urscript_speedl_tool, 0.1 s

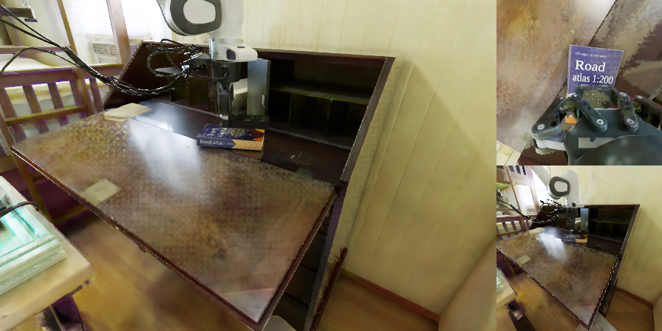R -58 232 695, 0 100 1, 2 -1 100, 58. Camera 289, 1 48 88, 100 -2 0

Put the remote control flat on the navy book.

speedl(in_tool([0.025, 0.019, 0.003, -0.03, -0.04, 0.08]), a=5)
rq_move(206)
